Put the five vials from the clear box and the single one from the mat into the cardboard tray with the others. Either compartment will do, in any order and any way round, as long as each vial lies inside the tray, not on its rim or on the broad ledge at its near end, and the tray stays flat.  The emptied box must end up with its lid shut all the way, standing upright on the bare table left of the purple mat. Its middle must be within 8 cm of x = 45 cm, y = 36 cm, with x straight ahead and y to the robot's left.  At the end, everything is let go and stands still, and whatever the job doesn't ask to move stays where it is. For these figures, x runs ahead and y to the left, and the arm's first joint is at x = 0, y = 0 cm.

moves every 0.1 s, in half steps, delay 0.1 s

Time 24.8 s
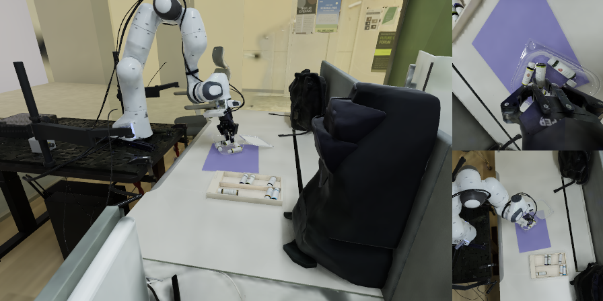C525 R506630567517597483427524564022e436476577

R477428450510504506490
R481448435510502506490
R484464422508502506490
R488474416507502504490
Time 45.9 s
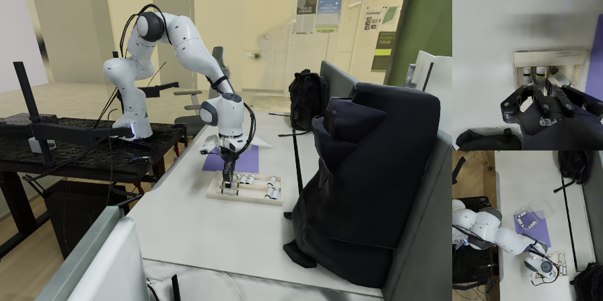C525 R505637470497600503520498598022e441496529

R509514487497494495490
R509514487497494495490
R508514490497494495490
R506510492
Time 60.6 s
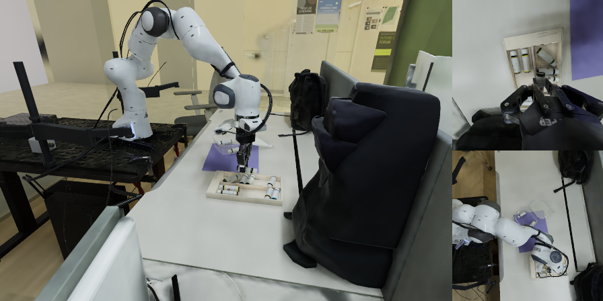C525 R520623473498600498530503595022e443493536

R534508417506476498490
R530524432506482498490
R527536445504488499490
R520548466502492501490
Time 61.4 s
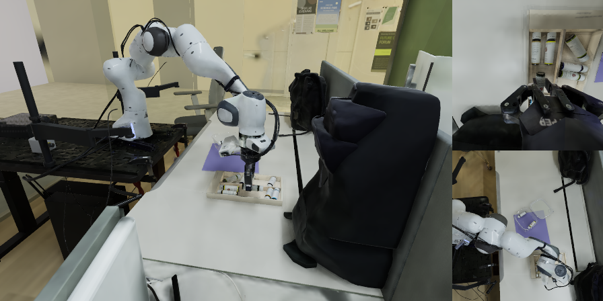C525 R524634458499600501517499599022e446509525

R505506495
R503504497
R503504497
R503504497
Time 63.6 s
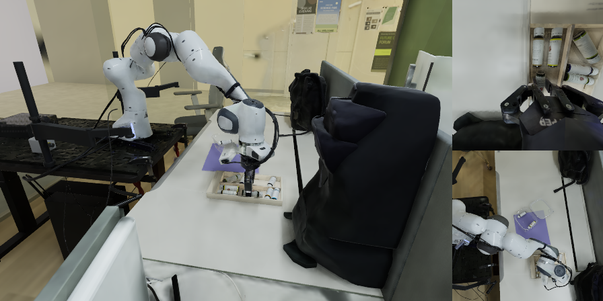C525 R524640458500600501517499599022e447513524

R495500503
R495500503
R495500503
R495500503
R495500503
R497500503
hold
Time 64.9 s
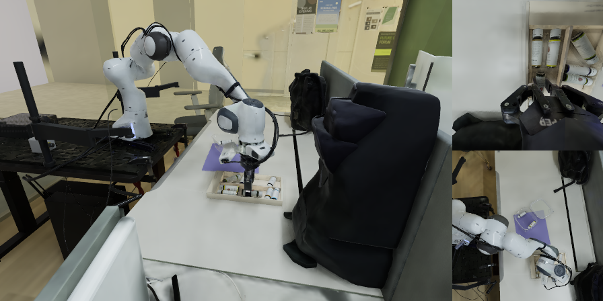C525 R524639459499600501516499599022e447512524

R499498498500500500509
R499498496
R494472502498500501500
R491444504496498499500
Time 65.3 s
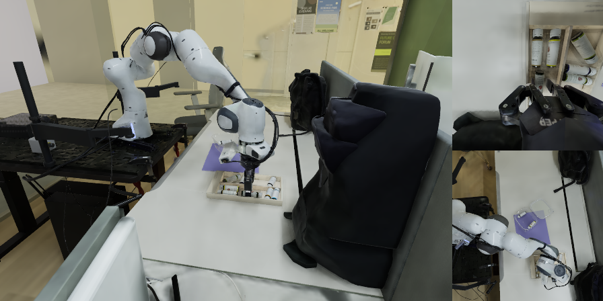C525 R524639458500600501516499599031e447511525

R490426519489496499500
R492418533485492500500
R494434555481492499500
R496456573481492497500
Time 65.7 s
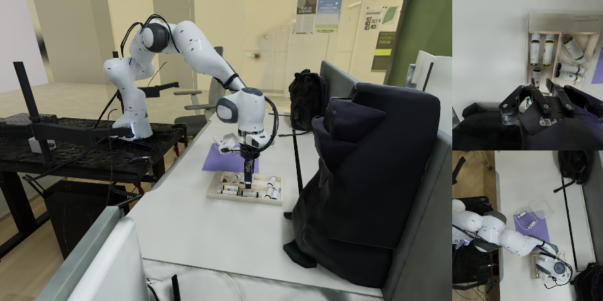C525 R524629460500600497513503599031e446504528

R496478588481494497500
R494490595481496497500
R494494595481496497505
R495494592481496497505
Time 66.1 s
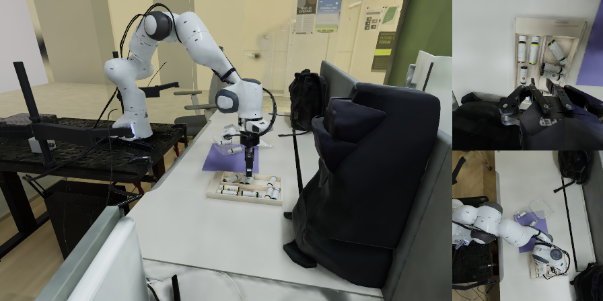C525 R525626473501599489508511599032e445495537

R499492591480496495505
R500490589480496495500
R502488588480496495500
R504488588480496495500
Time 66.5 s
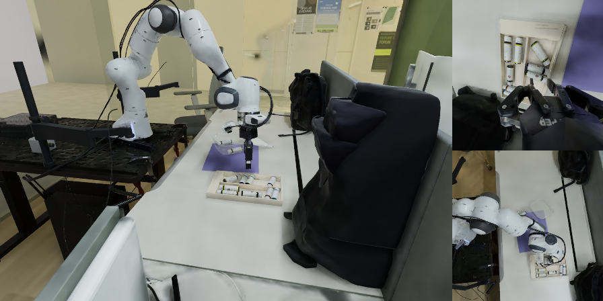C525 R525625488502598480503520598037e446489548

R506488585481496492500
R507488583481496492500
R509488580483496492500
R510488578483496492500
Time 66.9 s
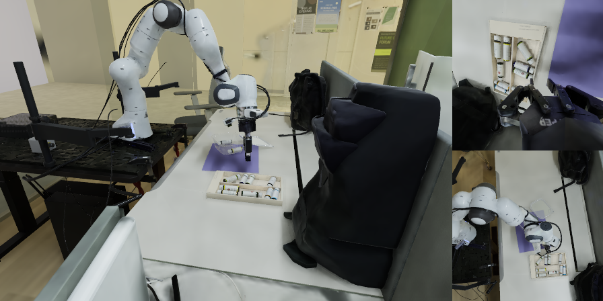C525 R525625502504596472499528596037e446486559

R511488576483496492505
R513490573484496494505
R515490573484496494505
R517490574483496492500
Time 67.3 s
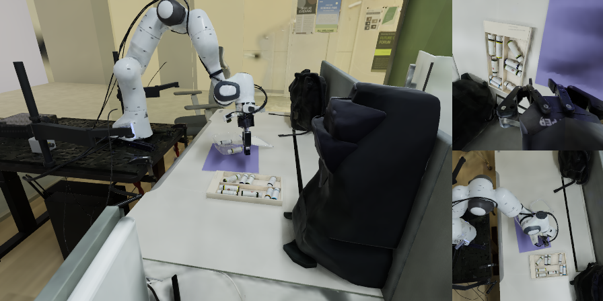C525 R525624514505593465496536593042e446484570

R517490574483494492500
R518490576485494491500
R521490579485494491500
R521490579483494492500
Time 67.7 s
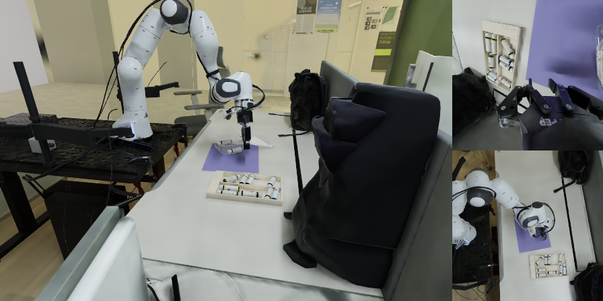C525 R525623527508590458493542590043e444484581

R523492581483492492500
R522492583481492492500
R522494583480494493505
R524496583478494493505
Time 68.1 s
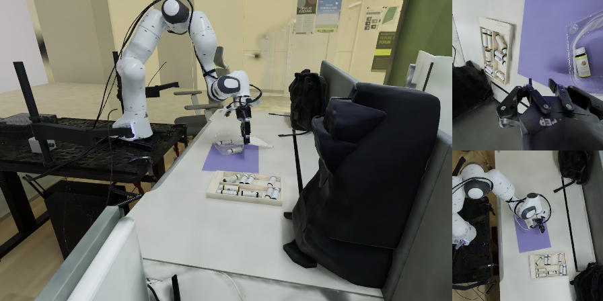C525 R526622541512587453490548587044e441484592

R526496584478494493505
R528496584478494493500
R532494583478494493500
R536492584477492492500
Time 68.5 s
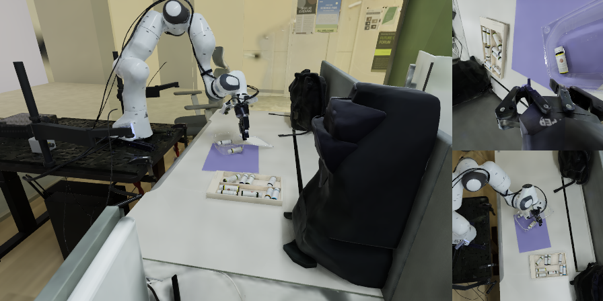C525 R525622555514583446487555582050e438485602

R541490584477492492500
R543490586477492492500
R544490588477492492505
R544490590477492490505
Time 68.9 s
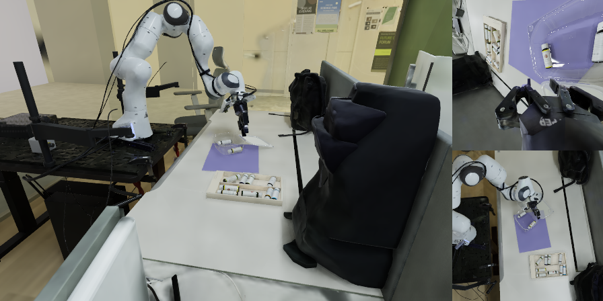C525 R525621569517579441484562577050e434487610

R543492592477490490511
R543494594477490490507
R542496597477490490505
R541498601477492492500
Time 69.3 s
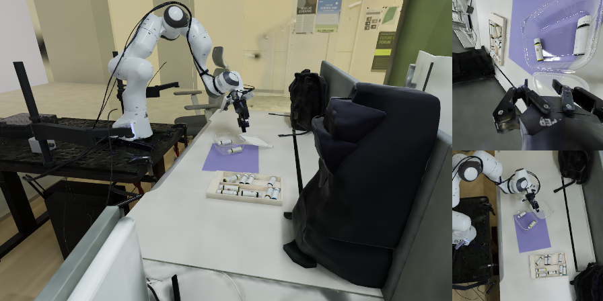C525 R527619582521573434481569570062e430490618

R537504604477492492500
R534508605479490491500
R530512577483494492500
R522520569485494491500
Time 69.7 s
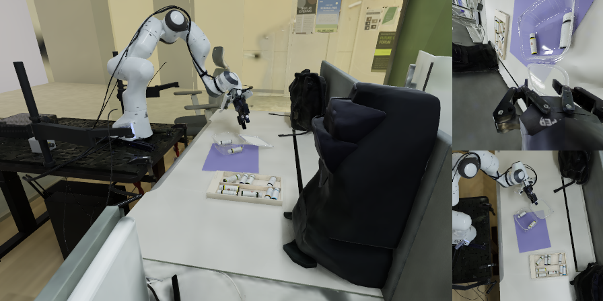C525 R528619595525566429479575562062e427494624

R518526561485494491500
R514528560487494491500
R516522552490496492500
R514522546490496492500
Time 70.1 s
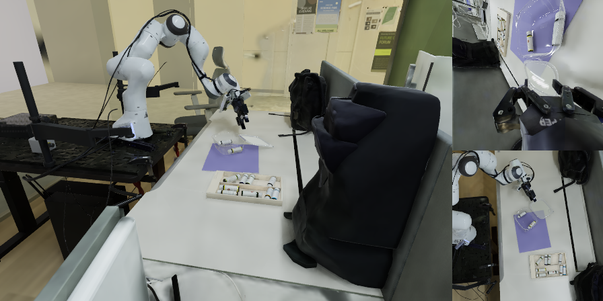C525 R527621602527561426478579557062e426499629

R513522540492496492500
R512524538494498493500
R510522537494498493500
R510522537494498493500
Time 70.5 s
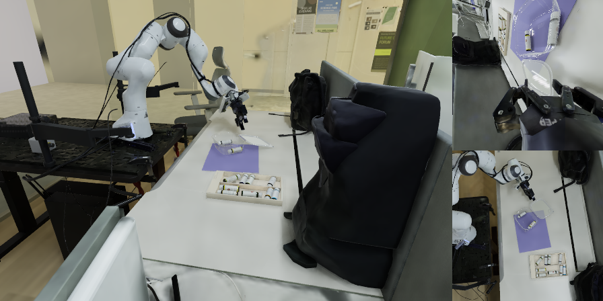C525 R526623605529559424478581554062e425502631

R510520537494498493500
R509522535494498493500
R509522535494498493500
R512518530496498493500
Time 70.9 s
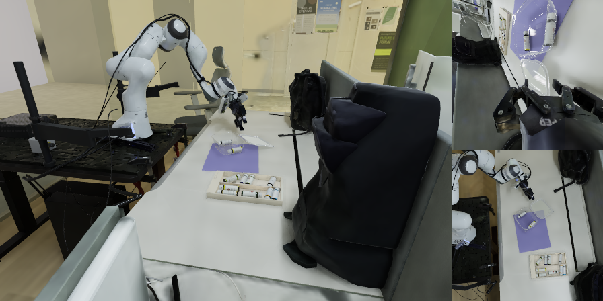C525 R525625607530557423477582552062e424504633

R513516528498498494500
R516512523498498494500
R516510521498500494500
R516510521498500494500
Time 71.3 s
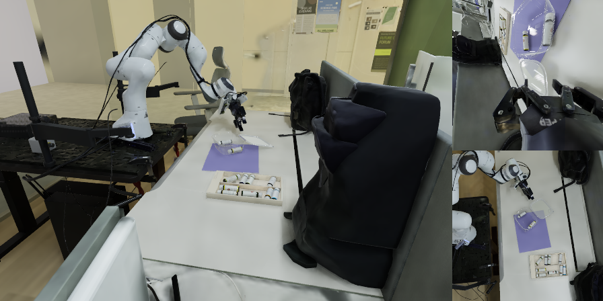C525 R525626608530556423477583551062e424505634

R516510521498500494500
R513512519
R509510512
R507508504
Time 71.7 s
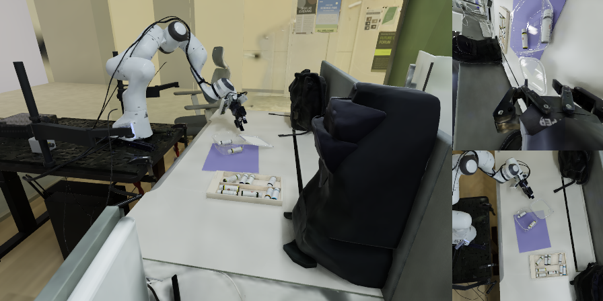C525 R526626611532555423479583551062e424507635

R504504499
hold
hold
R498496501
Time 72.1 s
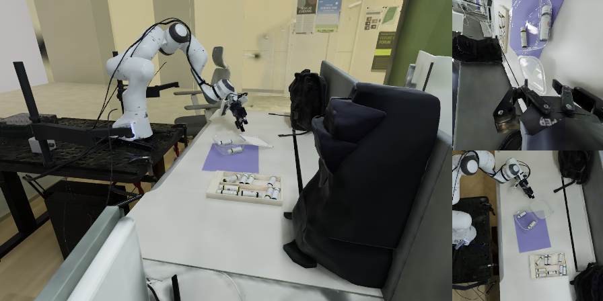C525 R527627611532554422480584550062e425508635

R496496501
R496496501
R496496501
R496496501
R496496501
R496496501
R496496499
R496498499
R497500497
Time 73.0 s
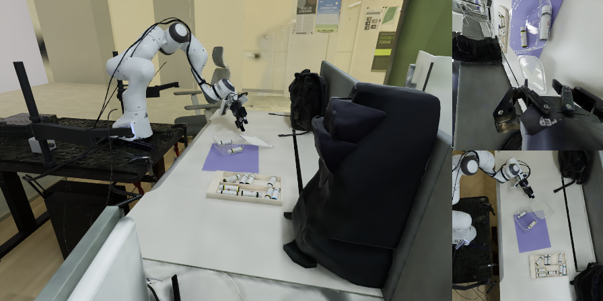C525 R527627611532555423480584551062e425508635

R497500497
R497500497
hold
hold
hold
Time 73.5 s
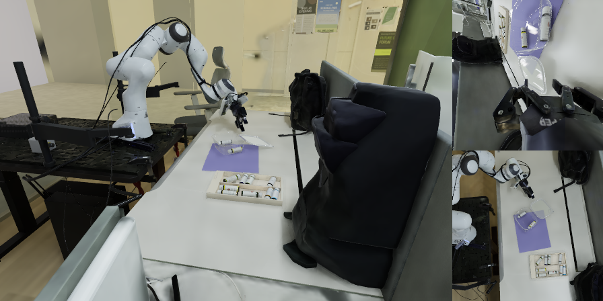C525 R527627611532555422480584551062e425508635

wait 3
R501514498
R501524496
R502536493
R506544492
R513548488
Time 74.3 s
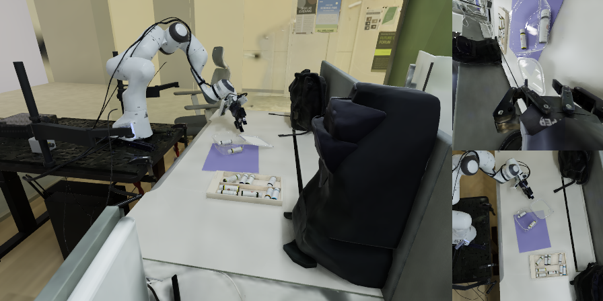C525 R525628610531555422479583551062e425508635

R517550485
R524540479
R528532474
R532522471500500494500
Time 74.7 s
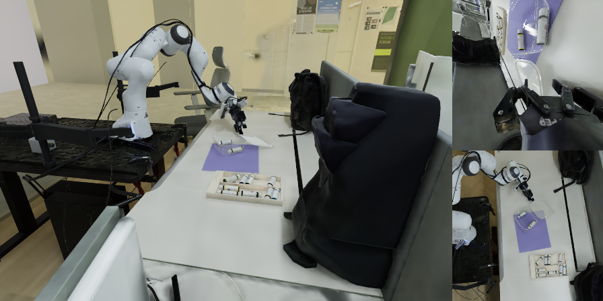C525 R525633608530555422477583551062e427510635

R533516469500498494500
R533514469500498494500
R531512469500498494500
R528510472500498494500
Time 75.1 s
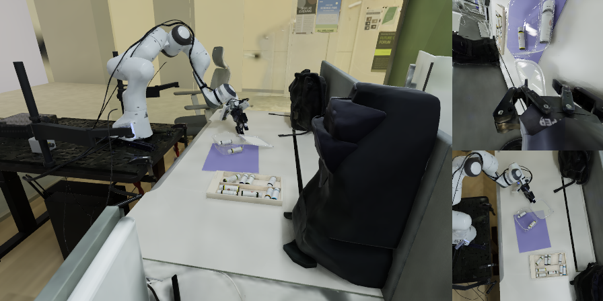C525 R528634603530556423477583551062e429511634

R526510475500498494500
R522508482500498494500
R518508489498498494500
R517498494500500492500
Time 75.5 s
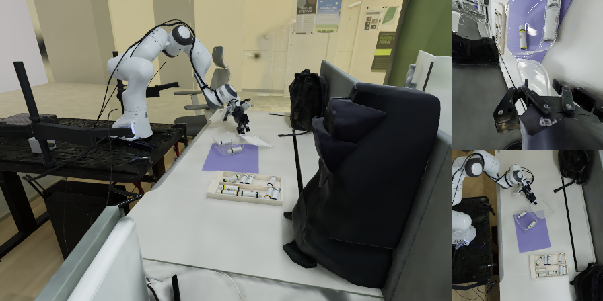C525 R529634600530556423478583552062e430511633

R517488495500500492500
R518480497501502489500
R516472500501502489500
R513464501507510480500
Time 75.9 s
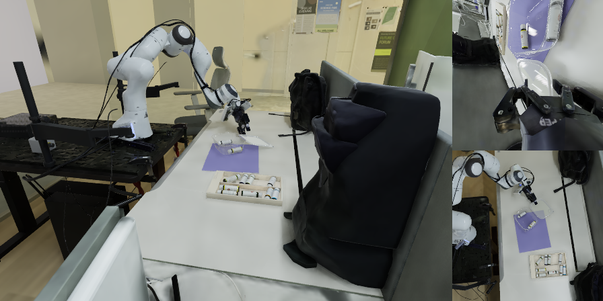C525 R530633599530556423479583552062e430511632

R506456500510516468500
R497450497513524462500
R488448495516526459500
R481450492518528456500
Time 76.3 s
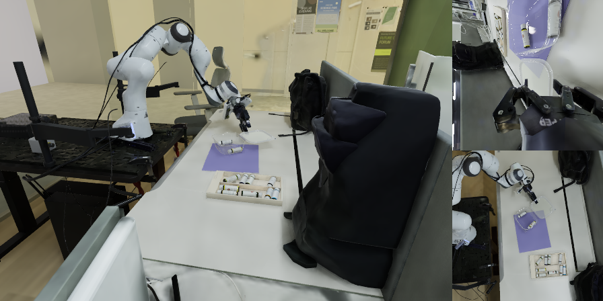C525 R531627599532555423493583556062e428508632

R475452490518530458500
R468456490520530458500
R464460489520530458500
R460464488522530457500
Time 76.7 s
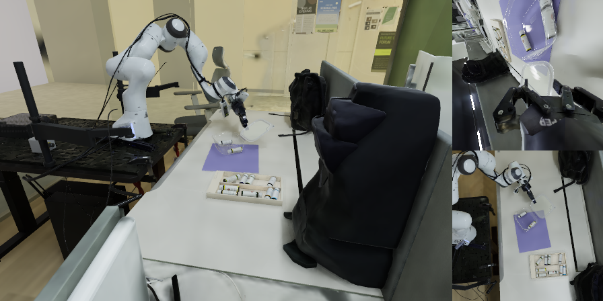C525 R528620598532554422516578561062e423503633

R455468487522530457500
R462476489520526464500
R469482492515520471500
R478486495515516478500
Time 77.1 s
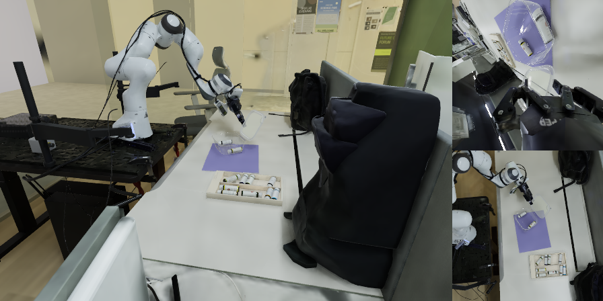C525 R523616596532554422537569563062e417499634

R482488496513514480500
R485488498513514480500
R490488501510512483500
R497490503509510487500
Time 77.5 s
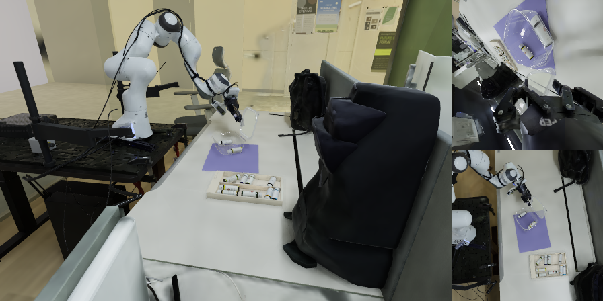C525 R519615594532554422545564563062e415497634

R501490504508506490500
R503492505506506492500
R505492505506504492500
R506492507506504492500
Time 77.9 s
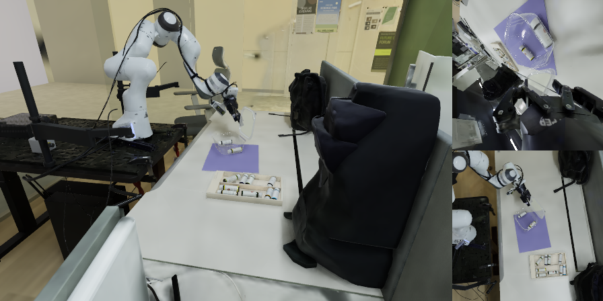C525 R518615594532554422547562563062e414497634

R506492507504502493500
R505496505
hold
hold
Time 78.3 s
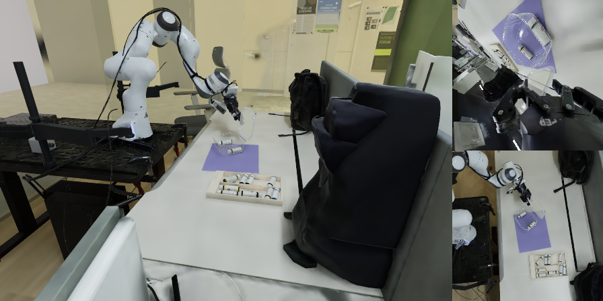C525 R519614595532555423550559564062e413496634

R503502497
R503502497
R503502497
hold
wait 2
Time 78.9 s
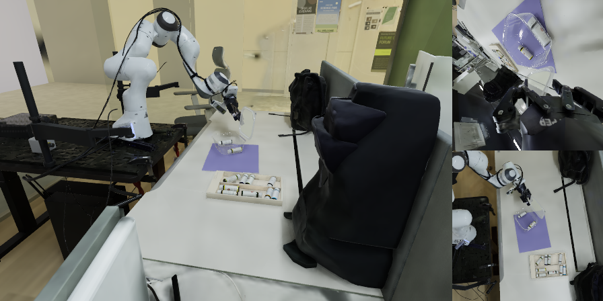C525 R519614595533555423550559564062e412496635

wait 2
R503498503
R503498503
R491498529
R480498557
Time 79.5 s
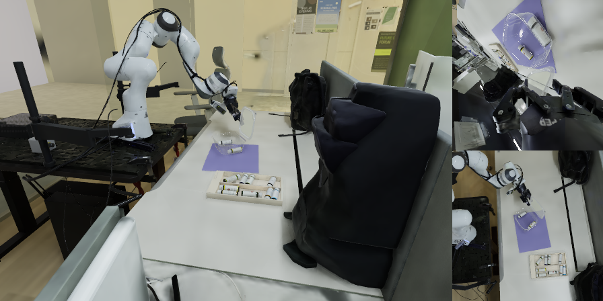C525 R519614595533555423550559564062e412497635

R461500564503498505500
R443502560503494512500
R426502534507488519495
R413502508511484526495
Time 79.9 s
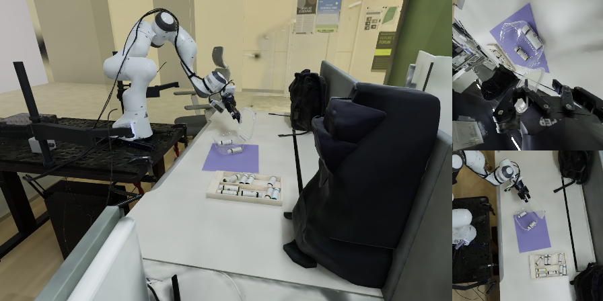C525 R516615604536556425547558566061e408496636

R407502485515480533493
R410500472520474538500
R428498455523468541493
R442500443524464545500
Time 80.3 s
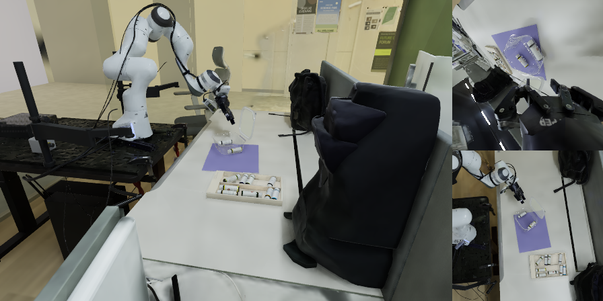C525 R506616603536563431535560572053e406489631

R463504431524464545494
R482508424524464543500
R498508428523468540495
R506506434522470536500
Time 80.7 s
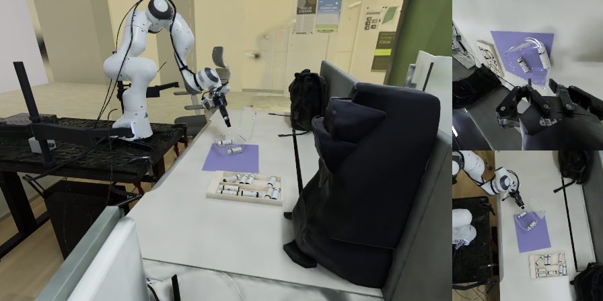C525 R503618592532575443512557582046e410480621

R508502444519472532495
R507502455518472528500
R505504464515472525500
R504504468514474523500
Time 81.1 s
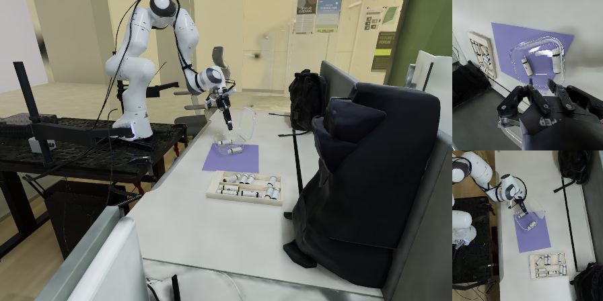C525 R506619581527584452495551586041e418476611

R505502472514476521500
R505502472514478521500
R507498473513478519490
R512496474513480519490
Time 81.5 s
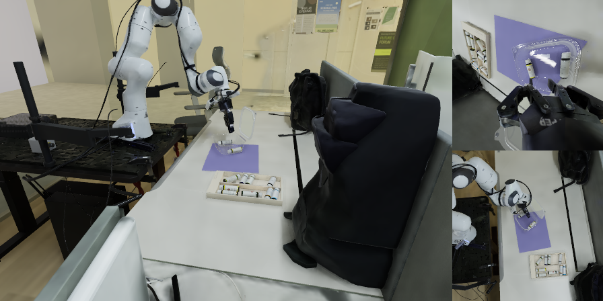C525 R508621574523588459482545587039e424475603

R515494478513480517493
R517494477513480517500
R517494479512482515500
R516494481511484512500
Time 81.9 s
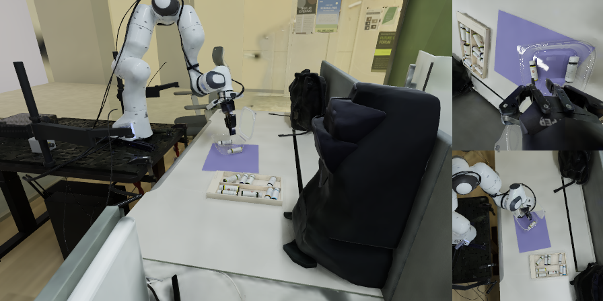C525 R509622569518592465472539588031e428474595

R513492486509486510500
R509490496506488507500
R508490498506488507500
R508490498506488507500
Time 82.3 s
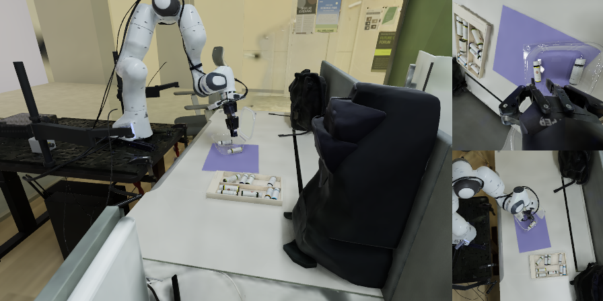C525 R511623565515594468467535588031e431474590

R509490494506488509500
R510490489506490509500
R508488492506490507500
R505486497503492505500
